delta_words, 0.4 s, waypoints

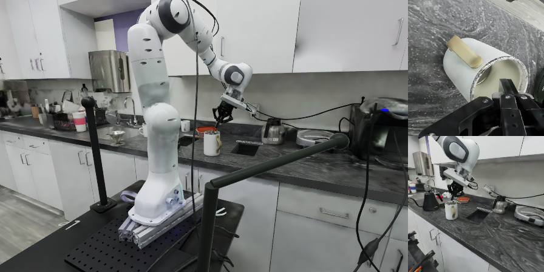R 70 215 1025, -43 90 4, -90 -43 1, 1. Camera 389, 0 26 97, 100 0 0

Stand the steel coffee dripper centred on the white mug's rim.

R left 146 up 46 away 61 ccw 8 tipleft 2 close 1
